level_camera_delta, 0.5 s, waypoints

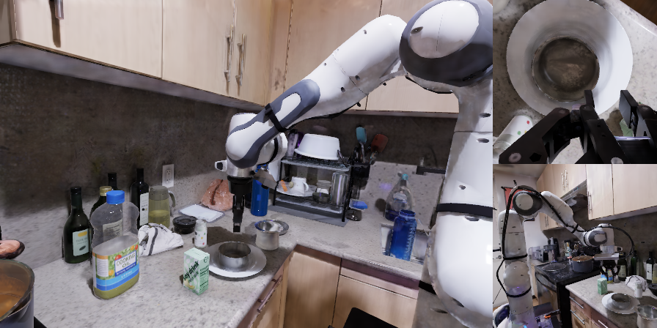R -8 312 713, 0 100 7, 4 7 -100, 32. Camera 470, 1 16 99, 100 -7 0

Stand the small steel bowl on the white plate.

R501501499500500500499
